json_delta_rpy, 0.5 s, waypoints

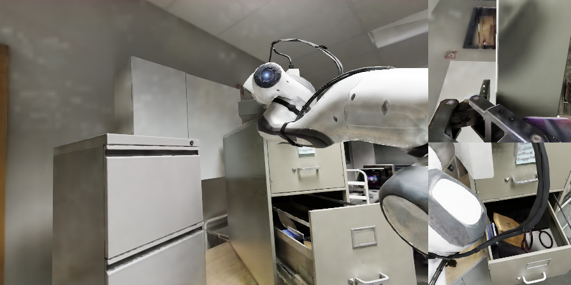R 508 -228 795, 52 -85 0, 0 0 -100, 87. Camera 56 522 591, 73 -68 8, -68 -73 -5

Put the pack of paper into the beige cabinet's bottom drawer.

{"arm": {"position": {"x": 7.5, "y": -0.5, "z": 4.3}, "rotation": {"roll": -0.1, "pitch": -0.3, "yaw": 0.9}, "grip": 1.00}}
